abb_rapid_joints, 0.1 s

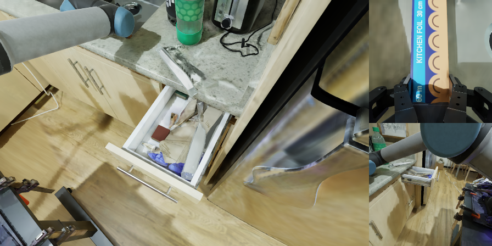R joints -169 -24 48 -126 -69 -76, 838 383 47, 13 39 -91, 99 -5 12, 48. Camera 457 -361 640, 34 29 -89, 64 -77 0
MoveAbsJ [-169.4,-24.2,47.6,-125.5,-69.0,-75.7], vmax, fine, tool0;
g_MoveTo 48.4;

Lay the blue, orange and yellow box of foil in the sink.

MoveAbsJ [-169.4,-24.2,47.9,-126.0,-69.1,-75.1], vmax, fine, tool0;
g_MoveTo 72.3;
